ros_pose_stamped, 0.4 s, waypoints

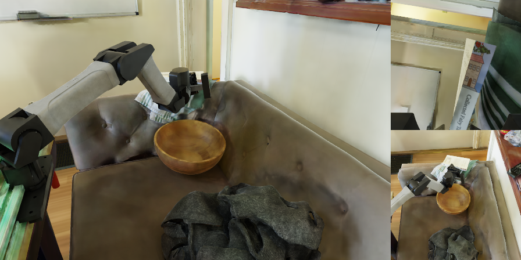R 457 490 41, 39 92 3, 16 -3 -99, 35. Camera 183 -496 371, 30 82 -48, 94 -35 -1
pose: {position: {x: 0.4567, y: 0.4901, z: 0.0406}, orientation: {x: -0.691, y: 0.086, z: -0.199, w: 0.690}}
gripper: {position: 0.0346}

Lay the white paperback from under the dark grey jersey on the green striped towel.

pose: {position: {x: 0.4425, y: 0.4594, z: 0.0292}, orientation: {x: -0.699, y: 0.095, z: -0.190, w: 0.682}}
gripper: {position: 0.0360}
